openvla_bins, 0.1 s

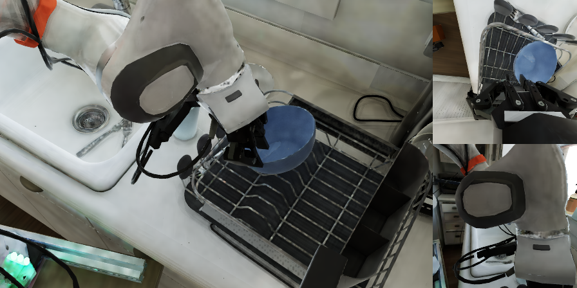R 73 16 670, 36 56 74, 32 -82 47, 33. Camera 756, 0 -56 -83

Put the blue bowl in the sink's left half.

131 132 135 128 129 128 114
